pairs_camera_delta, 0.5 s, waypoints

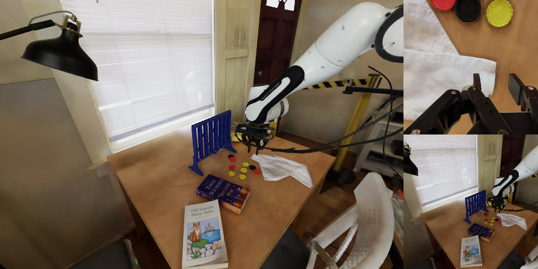R 272 90 868, 6 88 46, -80 -23 55, 40. Camera 537, -5 -88 -46

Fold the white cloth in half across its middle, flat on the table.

position x=-1 y=+19 z=+12 rotation rx=+0.1 ry=-0.6 rz=+0.1 grip=+1
